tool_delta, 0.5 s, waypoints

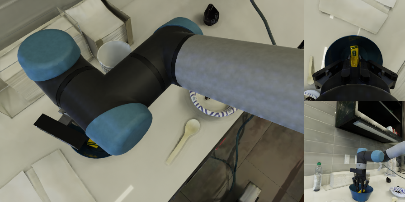R -146 497 169, -2 100 -3, -90 0 44, 25. Camera 548, -1 89 45, 100 2 0

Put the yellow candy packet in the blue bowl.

R501500512500501500499
